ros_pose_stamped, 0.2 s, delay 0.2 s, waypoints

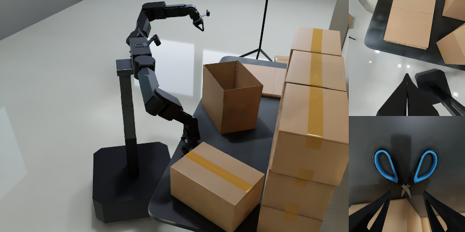R 333 -561 34, 10 -24 -97, 93 36 0, 70. L 600 398 405, 48 -12 -87, -25 -97 0, 0. Base. Camera -31 -1955 1297, 15 81 -56, 98 -18 0
right_pose: {position: {x: 0.3326, y: -0.5607, z: 0.0335}, orientation: {x: 0.560, y: 0.818, z: -0.071, w: 0.108}}
right_gripper: {position: 0.0700}
left_pose: {position: {x: 0.6005, y: 0.3981, z: 0.4048}, orientation: {x: 0.958, y: -0.124, z: 0.257, w: 0.031}}
left_gripper: {position: 0.0000}
base: {forward: 0.0000, left: 0.0000, turn_left: 0.000}

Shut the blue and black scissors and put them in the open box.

right_pose: {position: {x: 0.3342, y: -0.5631, z: 0.0215}, orientation: {x: 0.560, y: 0.818, z: -0.071, w: 0.108}}
left_pose: {position: {x: 0.6010, y: 0.3977, z: 0.4053}, orientation: {x: 0.959, y: -0.124, z: 0.254, w: 0.031}}
base: {forward: 0.0000, left: 0.0000, turn_left: 0.001}
